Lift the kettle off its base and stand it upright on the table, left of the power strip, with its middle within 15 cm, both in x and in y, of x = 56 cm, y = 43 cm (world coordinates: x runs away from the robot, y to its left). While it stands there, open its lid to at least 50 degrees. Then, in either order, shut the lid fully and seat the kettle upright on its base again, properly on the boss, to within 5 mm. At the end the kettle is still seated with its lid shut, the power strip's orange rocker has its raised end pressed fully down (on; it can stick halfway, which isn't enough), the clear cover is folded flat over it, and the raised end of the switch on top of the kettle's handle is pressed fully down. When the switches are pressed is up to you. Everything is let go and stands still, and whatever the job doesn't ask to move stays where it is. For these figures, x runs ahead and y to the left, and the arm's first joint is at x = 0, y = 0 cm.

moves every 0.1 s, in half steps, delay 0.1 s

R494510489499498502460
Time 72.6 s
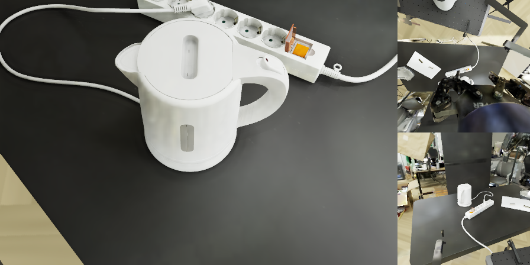C564 R572527401492598484570494429087e638475514

R484522479499496504460
R468546455496492509460
R455566433496488511463
R438592410494484515472
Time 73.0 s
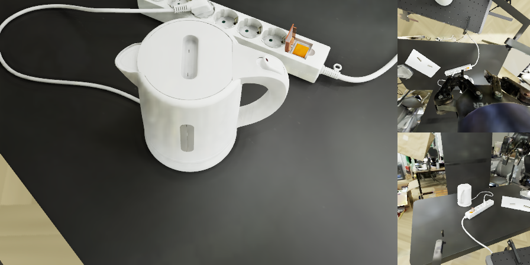C564 R568532395489597480572494431051e636473511

R427610395495482519482
R418622385494480521492
R415628382494478521500
R411628380494478521500
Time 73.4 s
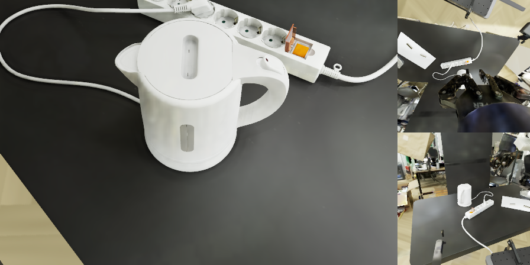C564 R559546381481595474578498437037e629467501

R409628379494478521500
R409630379491476518500
R412634378488474515500
R414636377483468511500
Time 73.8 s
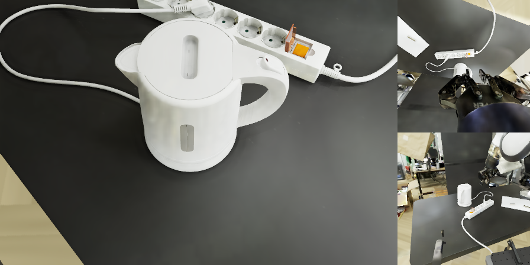C564 R548565365474590466584504446037e615461481

R414638373478464507500
R418636374474462505500
R433604401482472502500
R431606401480472503500
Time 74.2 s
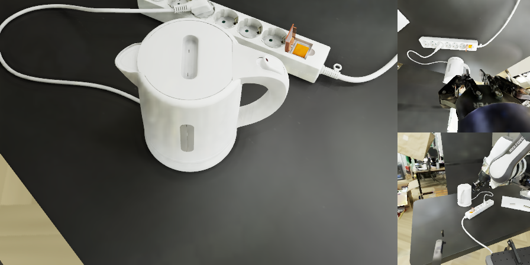C564 R537585350478585452592503462037e591464460

R436596400478472502500
R434596398473472503500
R440584411477478500500
R448570422478482500500
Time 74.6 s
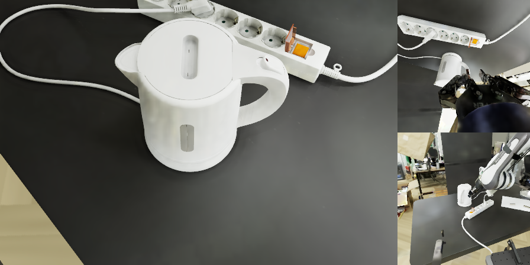C564 R531597341483581443596502473037e573473451

R465542441485488501500
R480516456489492500500
R489500468493494502500
R492490477495496502500
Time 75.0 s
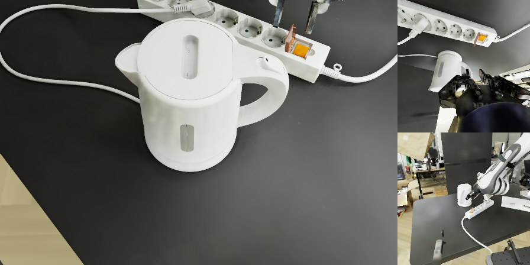C564 R528603336486578439597499476037e560481448

R493490484
R492494488
R492496493
R493500495
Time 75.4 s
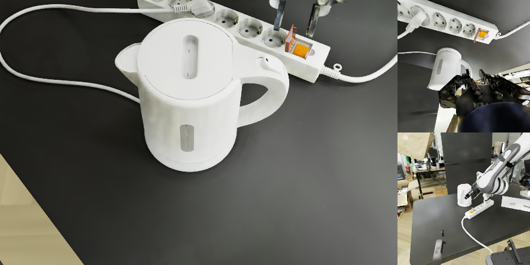C564 R527602334486577438597500478037e559481448

R496502499
hold
hold
hold
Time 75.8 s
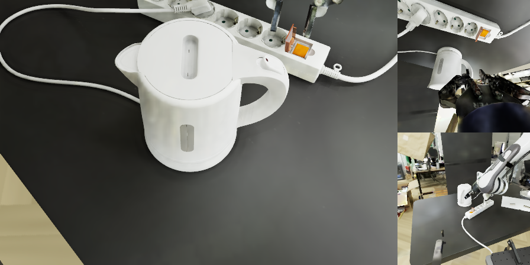C564 R527602334486577437598500478037e559482448

hold
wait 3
R490504477
R479510453500504500500
R476526435
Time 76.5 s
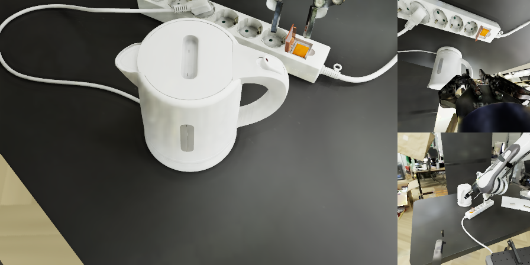C564 R525602331485576437597501478037e558484446

R480540430
R486544437
R489544446
R488538454
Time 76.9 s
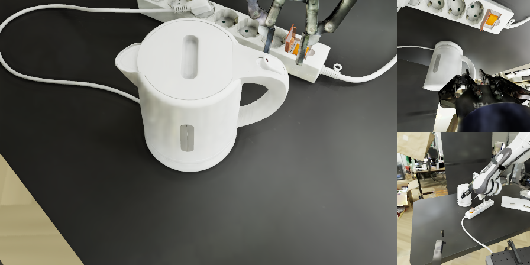C564 R523607323485575436597500477037e557489440

R487532461
R489526468
R492518476
R495516479
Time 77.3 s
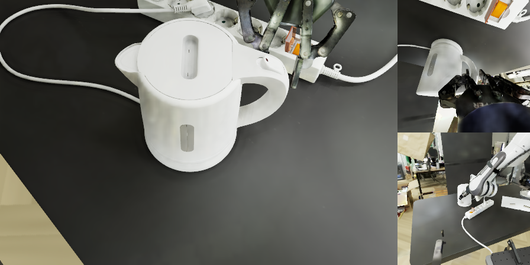C564 R522610319485575436597500477037e556492436

R495516481
R496516481
R495516479
R496516481
